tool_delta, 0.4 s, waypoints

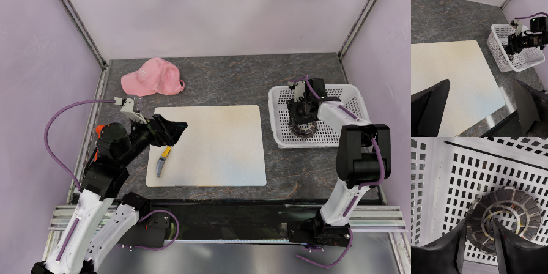R 303 903 521, -12 87 47, 97 0 24, 34. L -137 643 375, 57 18 80, 75 -52 -41, 82. Camera 945, -6 89 45, 100 6 0

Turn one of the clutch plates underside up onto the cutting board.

R498498503500500500499 L500500500
